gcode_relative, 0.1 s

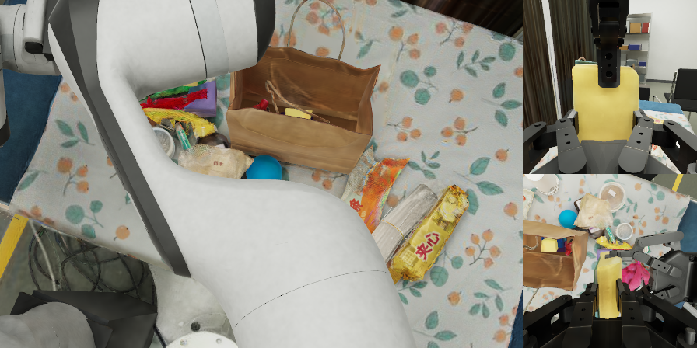R 461 157 363, -2 8 -100, -32 94 8, 18. L 460 174 310, 32 -94 -9, -95 -33 0, 53. Camera 203 -44 1125, 17 7 -98, 37 -93 0

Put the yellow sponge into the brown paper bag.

T1 G91 G1 X-0.2 Y1.3 Z0.1 A0.0 B0.0 C0.0 S0.0
T2 G91 G1 X0.0 Y0.0 Z0.0 A0.0 B0.0 C0.0 S85.0
